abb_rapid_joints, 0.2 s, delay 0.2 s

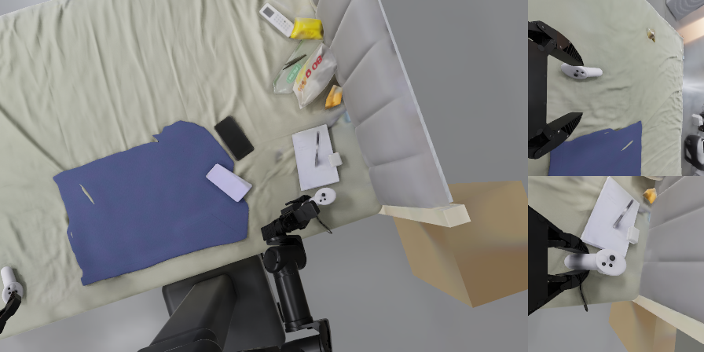R joints 22 -16 -5 -95 -66 -1 -63, 240 -502 34, 13 -63 -77, -98 -21 0, 35. L joints 44 40 35 -104 38 37 -18, 284 567 135, 61 2 -79, 3 -100 0, 94. Camera 331 -357 1195, 5 -1 -100, -32 -95 0
T_ROB_R: MoveAbsJ [22.2,-16.0,-4.8,-94.8,-66.4,-1.0,-63.3], vmax, fine, tool0;
T_ROB_R: g_MoveTo 34.7;
T_ROB_L: MoveAbsJ [43.8,39.7,35.3,-104.5,37.8,37.1,-17.6], vmax, fine, tool0;
T_ROB_L: g_MoveTo 94.4;

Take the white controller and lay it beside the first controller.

T_ROB_R: MoveAbsJ [32.4,-25.1,-1.4,-115.1,-69.7,4.6,-67.6], vmax, fine, tool0;
T_ROB_R: g_MoveTo 0.0;
T_ROB_L: MoveAbsJ [48.3,43.7,34.9,-114.6,36.4,37.6,-21.5], vmax, fine, tool0;
T_ROB_L: g_MoveTo 94.3;
